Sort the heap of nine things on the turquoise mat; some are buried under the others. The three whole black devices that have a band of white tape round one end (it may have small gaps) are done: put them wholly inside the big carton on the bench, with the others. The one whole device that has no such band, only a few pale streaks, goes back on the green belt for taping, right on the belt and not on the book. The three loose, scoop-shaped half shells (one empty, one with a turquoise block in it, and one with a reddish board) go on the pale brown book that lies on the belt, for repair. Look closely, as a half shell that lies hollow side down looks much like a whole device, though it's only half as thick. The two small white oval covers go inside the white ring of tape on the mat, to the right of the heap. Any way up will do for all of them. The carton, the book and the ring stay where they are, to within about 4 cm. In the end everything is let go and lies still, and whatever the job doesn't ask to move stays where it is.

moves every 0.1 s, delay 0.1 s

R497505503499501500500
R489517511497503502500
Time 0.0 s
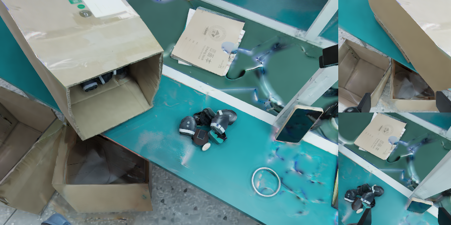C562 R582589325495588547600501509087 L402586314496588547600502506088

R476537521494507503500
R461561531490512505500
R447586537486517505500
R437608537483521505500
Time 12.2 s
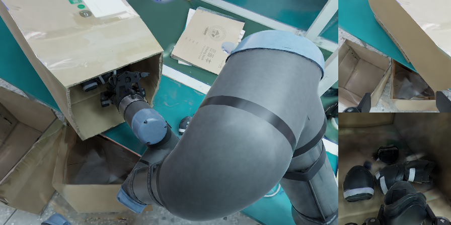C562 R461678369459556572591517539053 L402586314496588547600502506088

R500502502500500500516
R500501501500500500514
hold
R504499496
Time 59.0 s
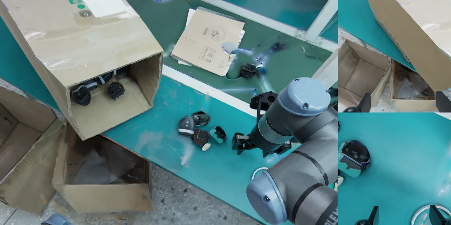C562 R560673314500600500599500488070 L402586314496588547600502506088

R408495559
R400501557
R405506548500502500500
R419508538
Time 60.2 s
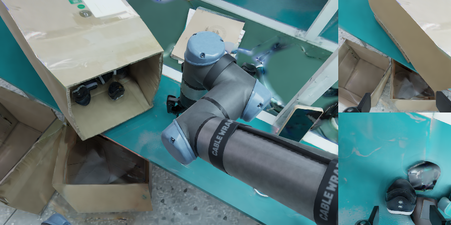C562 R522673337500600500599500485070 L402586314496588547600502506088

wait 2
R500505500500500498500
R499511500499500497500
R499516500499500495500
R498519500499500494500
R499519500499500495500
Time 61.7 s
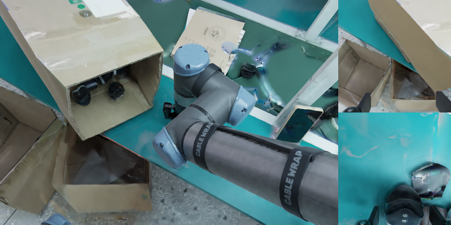C562 R521683337506600499599494485070 L402586314496588547600502506088

R501506499499500500460
R501503499499500500460
R501502499
R501501500500500500460
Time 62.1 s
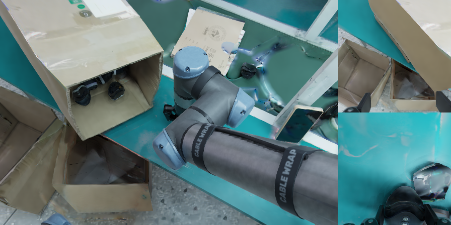C562 R521685337506600499599494485056 L402586314496588547600502506088

R501501500500500499460
R501501500500500499460
R501501500500500499460
R501490500
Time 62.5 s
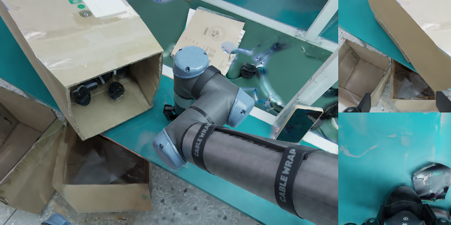C562 R521685337506600499599493485054 L402586314496588547600502506088

R501480499
R499468496504497502490
R495458493508494505490
R492461488513491507490
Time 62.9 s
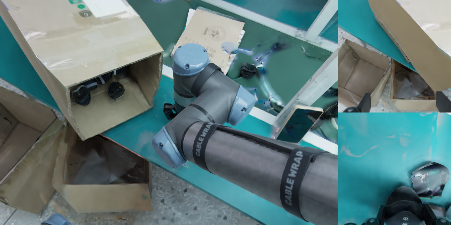C562 R521681337507600500599493486054 L402586314496588547600502506088

R490467484517488509490
R488473482520486511490
R487478481521485511490
R487480481522485512490
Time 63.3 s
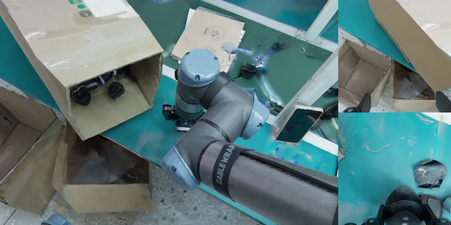C562 R518672333498599515600502496054 L402586314496588547600502506088

R487482482522485511490
R489485484519487510490
R491487486516488509490
R494491490511492506490
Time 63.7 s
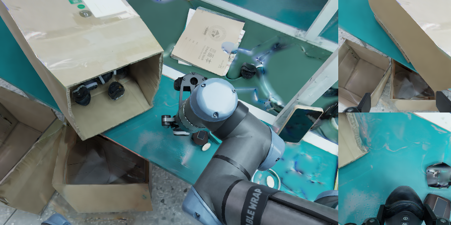C562 R515669329488595530599510508054 L402586314496588547600502506088

R496494493507495504490
R498496496504497502490
R499498498
hold
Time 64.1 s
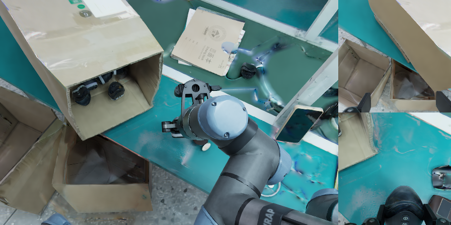C562 R514667328483592536598513514054 L402586314496588547600502506088

hold
hold
hold
hold
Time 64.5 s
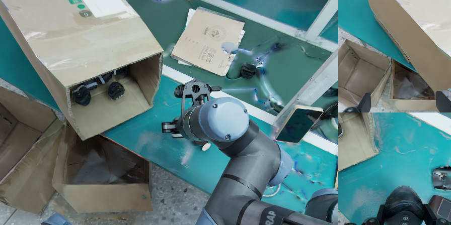C562 R514667327482591537598513515054 L402586314496588547600502506088

hold
R498500501
R491500505502498501490
R480500510504496503490
R466499516506493505490
R452500521509490507490
R441500525512487509490
R432501528514485510490
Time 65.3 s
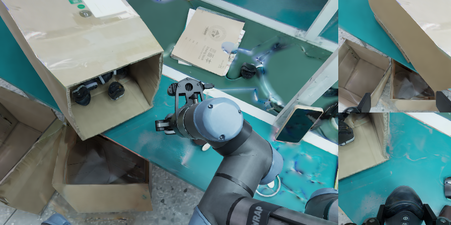C562 R507666331477589540597516520054 L402586314496588547600502506088

R426502529517484511490
R423503528518483511490
R423504526520483512490
R426506522520483512490
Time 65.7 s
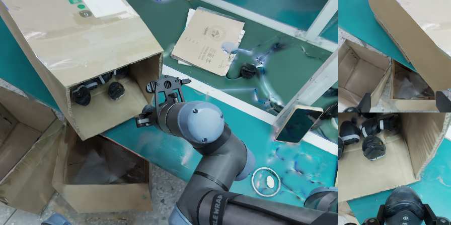C562 R487667339462579548591520537054 L402586314496588547600502506088

R431507518521484512490
R437508514520485511490
R445509510520487510490
R454510507518488509490
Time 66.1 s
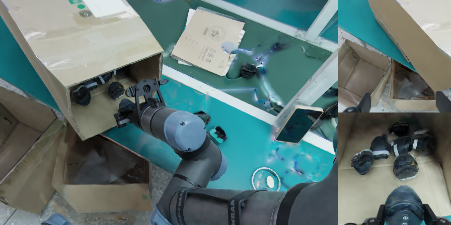C562 R471668344449566555583521553054 L402586314496588547600502506088

R463509504516490508490
R472508502513492507490
R480507501510494505490
R487505500506497503490
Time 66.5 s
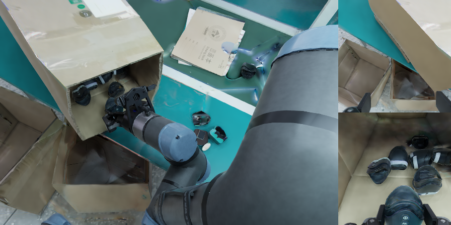C562 R463670345441556558577518561054 L402586314496588547600502506088

R493504500504498502490
R496502500
R498502500
hold
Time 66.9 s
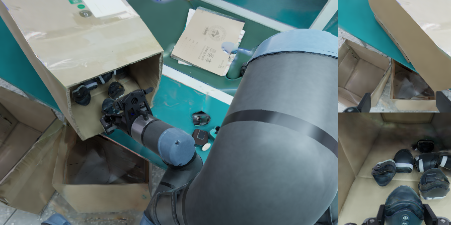C562 R461670345438552559575517563054 L402586314496588547600502506088

hold
hold
hold
hold
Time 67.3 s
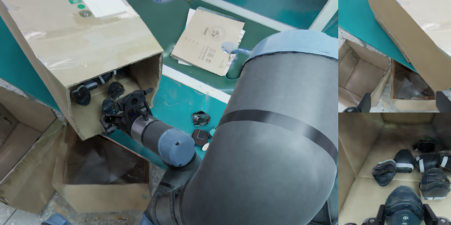C562 R461671345438552559575517564054 L402586314496588547600502506088

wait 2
R496500504
R492501508
R488503511
R486503514
R484504515
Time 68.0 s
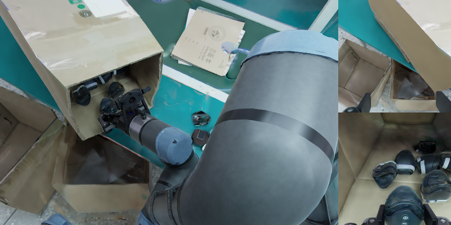C562 R459671346438552559575517564054 L402586314496588547600502506088

R484504516
R484505515
R486506514
R488506512
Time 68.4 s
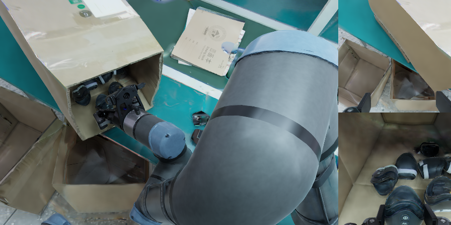C562 R455672350438552559575517564054 L402586314496588547600502506088

R491507510
R493507508
R494507507
R496506505499500500514
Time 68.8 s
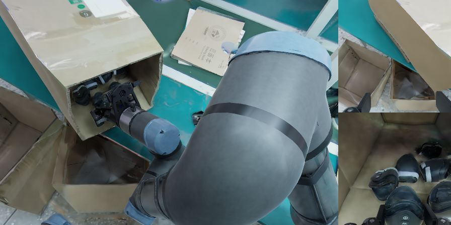C562 R453673352438552559575517564054 L402586314496588547600502506088

R497504504499500500514
R499502502499500500514
R500502501500500500514
R500501501500500500513
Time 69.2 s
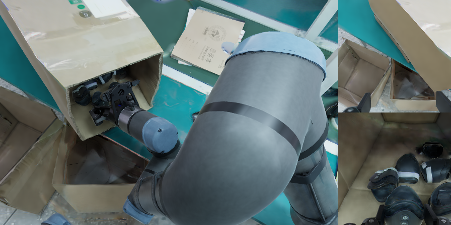C562 R452674353438552559575517564062 L402586314496588547600502506088

hold
R504499497
R508498494
R512495490
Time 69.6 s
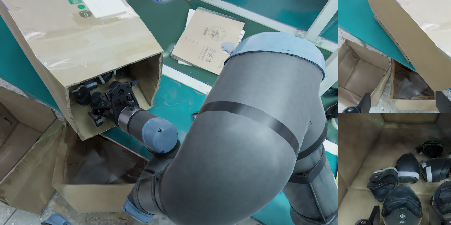C562 R452675353438552559575517564068 L402586314496588547600502506088

R514492487
R514490487
R522482479
R530474472
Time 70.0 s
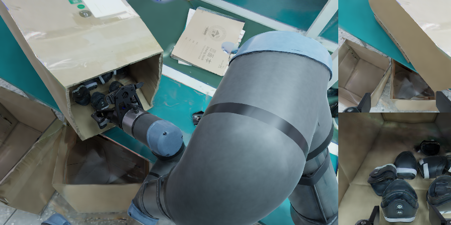C562 R455673350438552559575517564068 L402586314496588547600502506088

R540464463
R547457456
R556452458500500500492
R562450462500500500492
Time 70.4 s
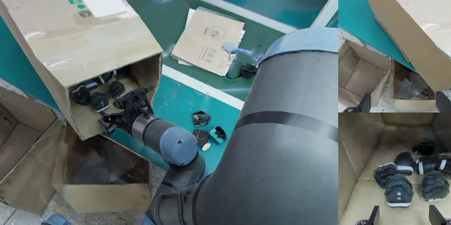C562 R465665341438552559575517564068 L402586314496588547600502506088

R568450472500500500492
R572450481
R575451488
R577451493
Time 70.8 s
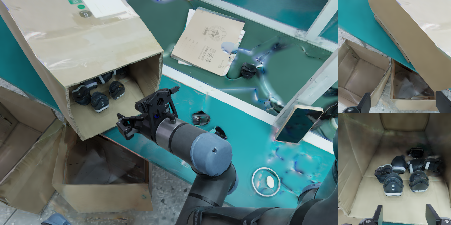C562 R479654335438552559575517564061 L402586314496588547600502506088

R577452495
R576453496
R567459496
R558464496
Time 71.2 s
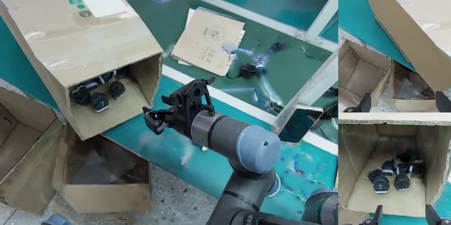C562 R497642334438552559575518564061 L402586314496588547600502506088

R541475497
R526484498
R515492498
R508496499
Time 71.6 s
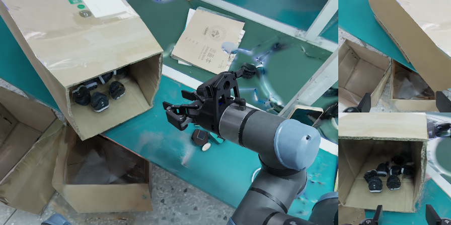C562 R508635333438552559575518564061 L402586314496588547600502506088

R504498499
R502499499
hold
hold
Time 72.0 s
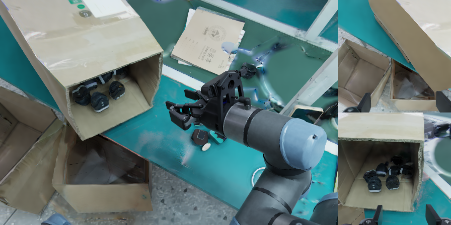C562 R509634333438552559575517564061 L402586314496588547600502506088

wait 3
R499502501500500499500
R499506504500499495500
R499513508501497490500
R500521513502494484500
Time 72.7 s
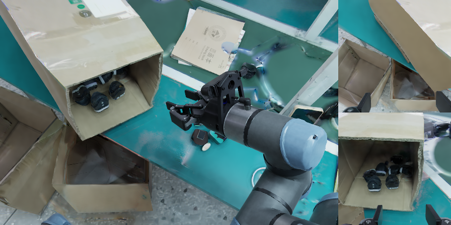C562 R509635333439553559575516564061 L402586314496588547600502506088

R501529518502492477500
R504536522502488471500
R507543524501485466500
R511547525499481463500
